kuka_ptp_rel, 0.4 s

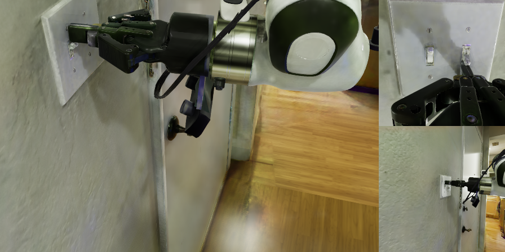R joints 8 -8 -10 -129 147 139 -153, 682 34 522, 94 33 6, -33 94 0, 0. Camera 340 442 770, 33 -72 -61, -91 -42 0

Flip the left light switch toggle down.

PTP_REL {A1 -0.19, A2 -1.25, A3 -0.29, A4 -3.07, A5 0.38, A6 -1.59, A7 -1.12}
GRIP(40.0)
